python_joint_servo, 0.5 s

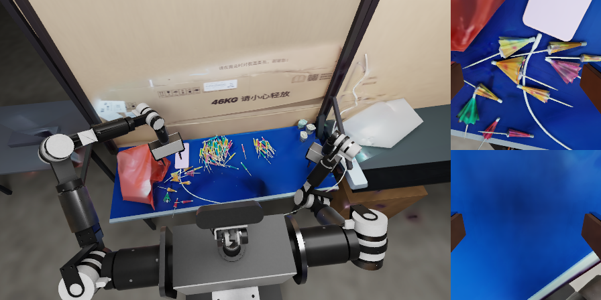R joints 140 -95 -66 -112 -46 149 -10, 407 -469 51, 2 -2 -100, -70 -72 0, 74. L joints -36 77 42 -86 48 -66 111, 499 226 129, 1 0 -100, 32 -95 1, 74. Camera -160 13 1218, 53 -3 -85, -11 -99 -3
right.servo_j([2.440, -1.662, -1.160, -1.956, -0.797, 2.594, -0.172])
right.gripper.move(0.074)
left.servo_j([-0.632, 1.353, 0.733, -1.493, 0.843, -1.153, 1.942])
left.gripper.move(0.074)

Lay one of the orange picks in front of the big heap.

left.servo_j([-0.727, 1.424, 0.927, -1.638, 0.705, -0.945, 1.068])
left.gripper.move(0.026)
